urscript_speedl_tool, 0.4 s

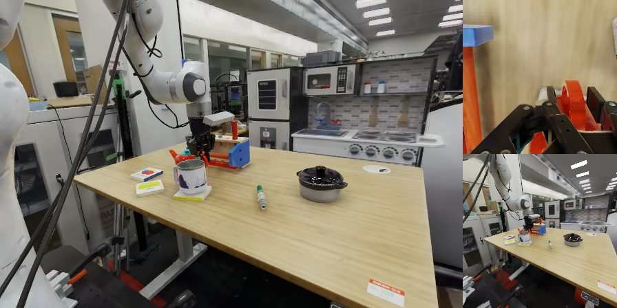R -120 272 841, 0 100 -1, -53 -1 -85, 40. Camera 348, -2 29 96, 100 6 0

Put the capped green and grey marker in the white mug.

speedl(in_tool([0.098, 0.007, -0.062, -0.22, 0.16, 0.48]), a=5)
rq_move(1)
